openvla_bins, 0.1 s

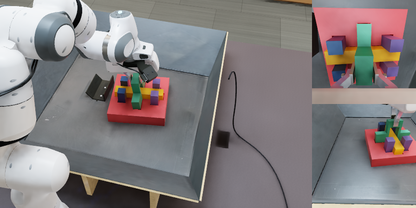R -79 -94 1345, 12 67 73, 99 0 -17, 31. Camera 1076, 0 -66 -75

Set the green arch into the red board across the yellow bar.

129 129 129 128 125 130 0
